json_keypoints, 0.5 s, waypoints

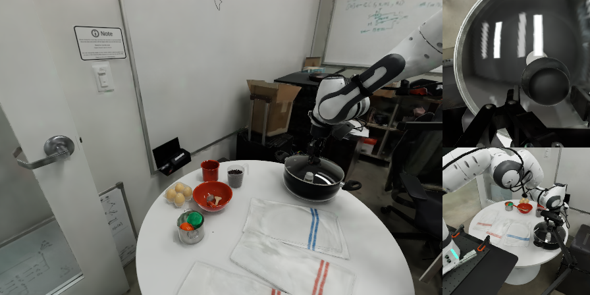R 614 -369 149, 1 -1 -100, 14 99 -1, 61. Camera 449 517 624, 53 -71 -46, -80 -60 0
{"arm": {"points": [612.6, -368.1, 269.4, 608.3, -409.3, 149.6, 619.8, -328.7, 149.1]}}

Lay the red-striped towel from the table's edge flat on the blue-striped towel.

{"arm": {"points": [607.2, -301.1, 322.8, 601.9, -345.3, 202.9, 611.8, -257.5, 202.6]}}
